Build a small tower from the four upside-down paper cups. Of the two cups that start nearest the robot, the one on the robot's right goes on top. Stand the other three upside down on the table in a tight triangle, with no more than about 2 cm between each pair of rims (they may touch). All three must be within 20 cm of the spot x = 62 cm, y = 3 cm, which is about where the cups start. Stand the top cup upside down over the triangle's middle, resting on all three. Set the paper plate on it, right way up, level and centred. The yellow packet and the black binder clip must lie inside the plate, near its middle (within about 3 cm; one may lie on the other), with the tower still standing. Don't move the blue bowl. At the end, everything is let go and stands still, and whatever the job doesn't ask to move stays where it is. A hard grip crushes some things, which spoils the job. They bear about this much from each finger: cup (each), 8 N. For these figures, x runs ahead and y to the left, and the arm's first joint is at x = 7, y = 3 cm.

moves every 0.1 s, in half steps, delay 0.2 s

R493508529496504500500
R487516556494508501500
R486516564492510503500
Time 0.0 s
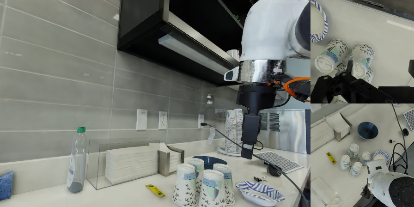C495 R560520349502597524445521419088e655432268

R480520583490512501500
R477520593490512501500
R472522604490512501500
R478516581492508499500
R478516583492508499500
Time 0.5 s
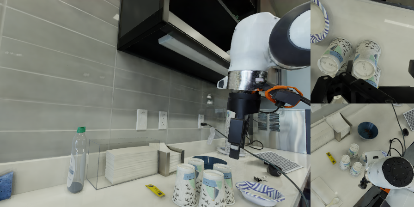C495 R558525362502598518438515423088e647428276

R476516587492508501500
R476518600492510501500
R482514581494506501500
R480516585492506499475
R479518589492508501475
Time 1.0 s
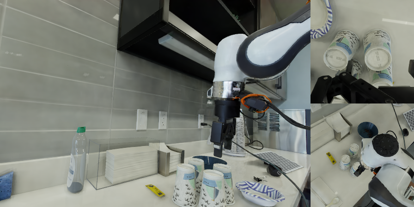C495 R555528374502599513432511427088e638426287

R476520600490510501477
R481516579492506501487
R480518581492506501500
R476520584490508501500
R476518587490510501500
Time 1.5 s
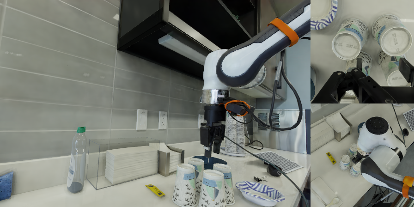C495 R552532388502600509428507431063e630427300

R481516575490508501500
R482514565488508501500
R484512554488506501500
R486508548490506501500
R489506542490504501500
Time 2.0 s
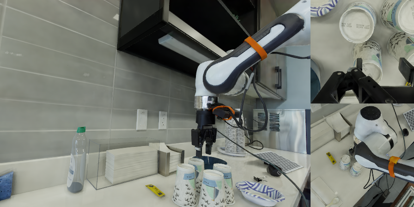C495 R549535401501600505423504436063e623429311

R490504535492502501500
R493502529492502501500
R495502525492502501500
R497502523492502501500
R497502523492502501500
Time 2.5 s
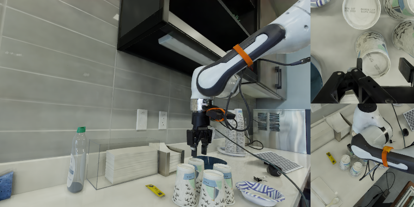C495 R547537407500600503422502438063e620432317

R497502523492500501500
R498500516492500501500
R499500510494498499500
R501498506
R500496504
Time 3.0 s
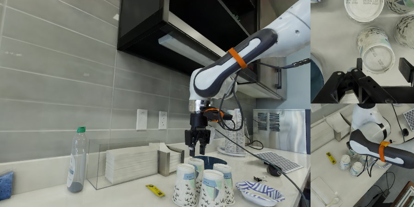C495 R546538410500600502421501439063e618433320

R502496502
R502496502
R502498502
hold
hold
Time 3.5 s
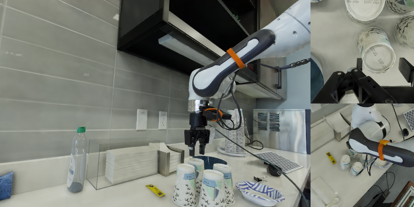C495 R546537410501600501421501438063e618433320

hold
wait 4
R496516500
R492534503
R492554503
R493568505
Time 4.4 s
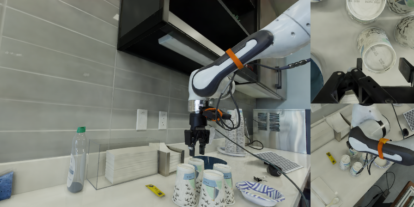C495 R547539410501600499422500438063e617434322

R493566505
R494560503
R498554500
R500552498
R502536498
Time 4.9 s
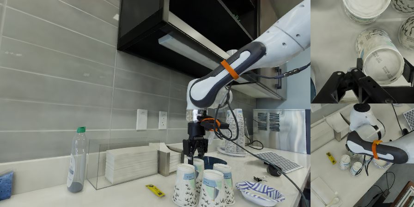C495 R545550411501600498422499438063e615436326

R502526498
R504500498
R503474496
R503432496
R503390496
R505358493
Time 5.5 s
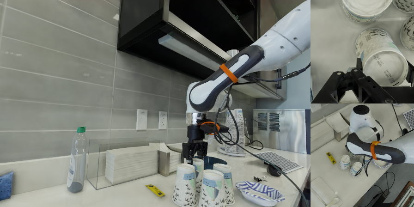C495 R545548412501600498422499438063e615436325

R505342491
R505384489
R505434487
R503478490
R503500492
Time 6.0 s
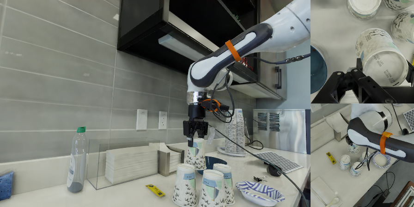C495 R545526412500600500421500438063e618433320

R501504492
R501504492
R501504494
R501504494
R501502494
R500500496
hold
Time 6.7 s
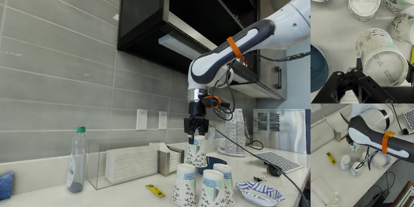C495 R546526411501600499421500438063e619433320

hold
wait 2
R505468489
R506438481
R515428454
R520430429
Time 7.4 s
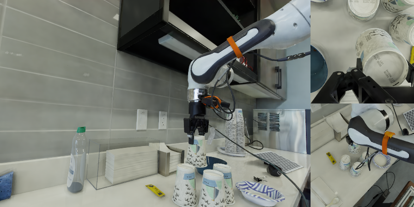C495 R545523410500600500422500438063e620432317

R523440411
R523462423
R522468419
R520472415498506500500
R517468407498506500500
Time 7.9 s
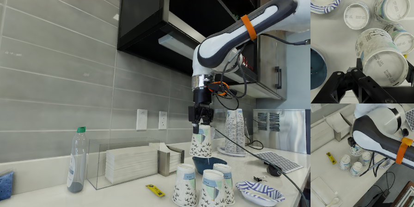C495 R548513399500600501423501436063e625428308

R515472424498506500500
R499468426
R485464425
R472462419
R476468434
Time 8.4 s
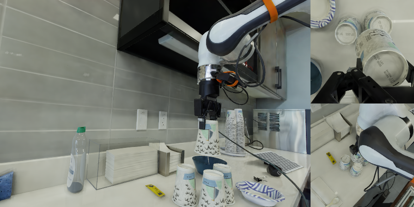C495 R547507384500600500423500437063e631426298

R463470442
R451472447500506498500
R437470447498506498500
R445472460498506498500
R442494467
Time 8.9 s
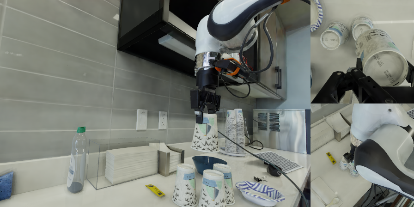C495 R540503373500600501423500437063e632426295

R438520471496506498500
R432542472496506498500
R442566485
R455582497
R472596505
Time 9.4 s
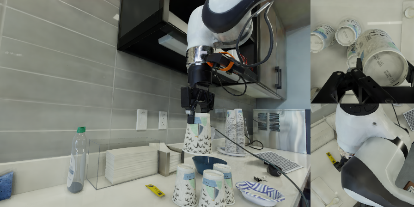C495 R530508365500600500422500437063e629426296

R483578510
R489578507
R489578507
R491588507
R491574507
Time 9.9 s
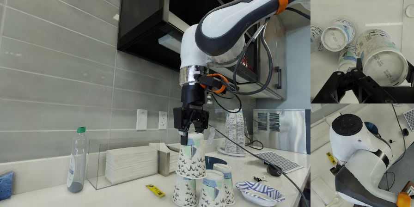C495 R529522365500600499422499437063e625427299

R491578507
R491576509
R491576509
R491570509
R489550509
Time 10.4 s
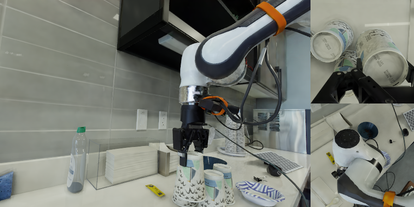C495 R529536364500600498422499438063e623428302

R489540509
R489532509
R489530509
R489528509
R489528509
